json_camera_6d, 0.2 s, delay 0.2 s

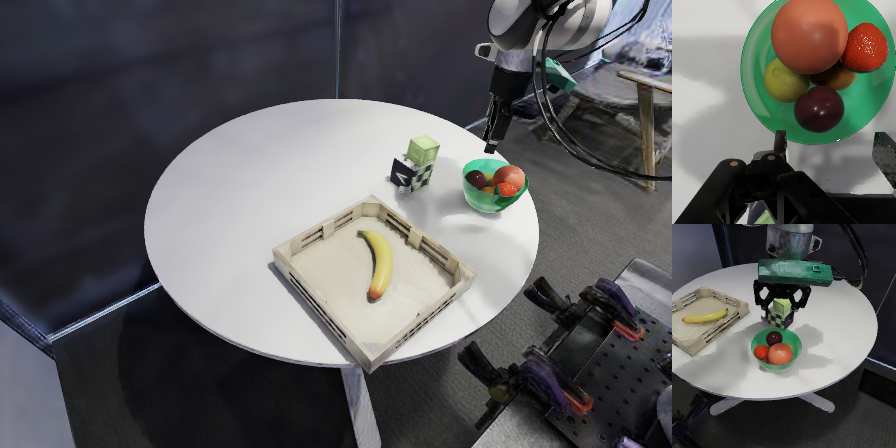R 350 -183 804, -4 78 63, -27 60 -75, 66. Camera 597, 1 -71 -71
{"arm": {"position": [0.350, -0.183, 0.804], "rotation": [0.963, 0.194, -0.185, -0.266, 0.601, -0.754], "gripper": 0.066}}

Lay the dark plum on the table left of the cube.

{"arm": {"position": [0.346, -0.150, 0.815], "rotation": [0.990, 0.105, -0.095, -0.141, 0.696, -0.704], "gripper": 0.066}}
